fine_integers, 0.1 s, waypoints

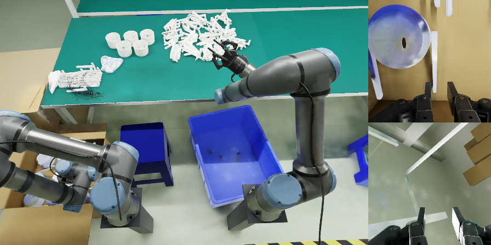R 607 -107 340, 55 77 32, -36 57 -74, 36. L 191 598 -301, 0 -1 -100, 100 3 0, 21. Camera -192 38 1005, 52 -1 -86, -3 -100 -1
60665,-10658,34004,-9900,7469,516,3580,19053,59809,-30061,21885,22445,-127,2146

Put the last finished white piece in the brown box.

60661,-10707,33960,-9930,7451,507,3595,19746,62024,-26641,21913,22451,-101,3223
